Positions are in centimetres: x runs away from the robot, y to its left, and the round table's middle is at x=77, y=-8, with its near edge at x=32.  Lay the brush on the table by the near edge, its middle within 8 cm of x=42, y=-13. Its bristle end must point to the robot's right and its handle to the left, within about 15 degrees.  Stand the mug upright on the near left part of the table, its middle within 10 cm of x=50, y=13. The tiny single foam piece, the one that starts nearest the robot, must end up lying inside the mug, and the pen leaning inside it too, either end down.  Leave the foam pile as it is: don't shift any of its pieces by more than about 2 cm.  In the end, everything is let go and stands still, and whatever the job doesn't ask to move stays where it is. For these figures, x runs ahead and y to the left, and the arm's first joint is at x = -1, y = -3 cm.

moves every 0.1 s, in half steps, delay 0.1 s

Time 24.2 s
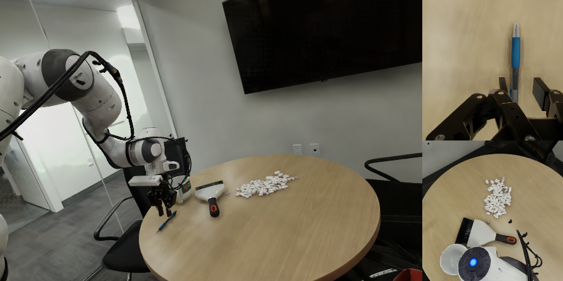C515 R421625457492598482409500541036e412484378

R502528506
R503528510
R503530510506498498500
R505530512506498498500
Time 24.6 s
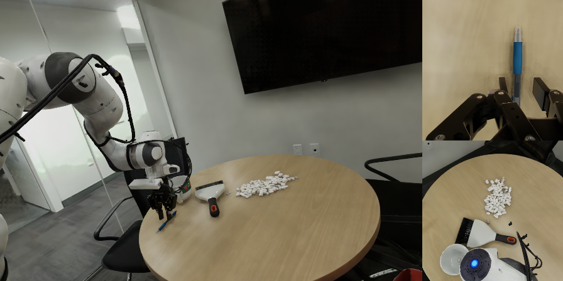C515 R421627456492598481409500541036e412485379

R505526512506498498500
R505520512
R507514512
R507512514
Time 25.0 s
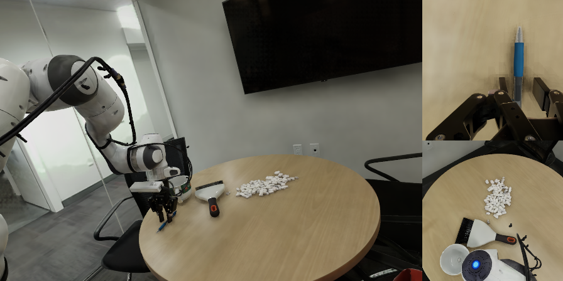C515 R421630456491598482408500540036e412486380

R507510514
R505510510504500498464
R506508506502500498464
R504504502500500498468
